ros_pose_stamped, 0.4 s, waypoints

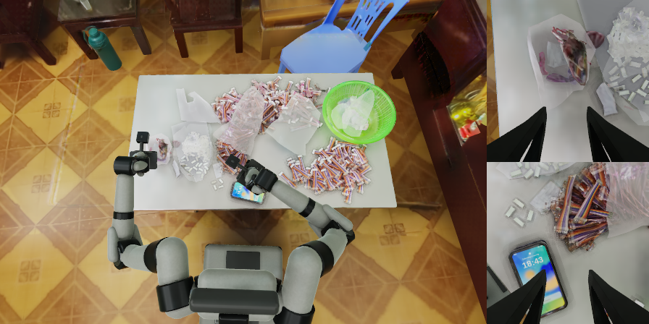R 424 -5 154, 37 30 -88, 84 -51 18, 41. L 476 381 146, 45 -1 -89, -2 -100 0, 41. Camera 67 -21 1280, 33 2 -94, 3 -100 -1
right_pose: {position: {x: 0.4240, y: -0.0051, z: 0.1536}, orientation: {x: -0.836, y: -0.491, z: -0.243, w: 0.038}}
right_gripper: {position: 0.0413}
left_pose: {position: {x: 0.4763, y: 0.3815, z: 0.1462}, orientation: {x: 0.973, y: -0.010, z: 0.231, w: 0.000}}
left_gripper: {position: 0.0407}

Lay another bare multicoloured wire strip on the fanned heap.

right_pose: {position: {x: 0.4257, y: -0.0067, z: 0.1553}, orientation: {x: -0.836, y: -0.487, z: -0.251, w: 0.033}}
right_gripper: {position: 0.0420}
left_pose: {position: {x: 0.4762, y: 0.3815, z: 0.1461}, orientation: {x: 0.973, y: -0.009, z: 0.231, w: -0.004}}
left_gripper: {position: 0.0418}
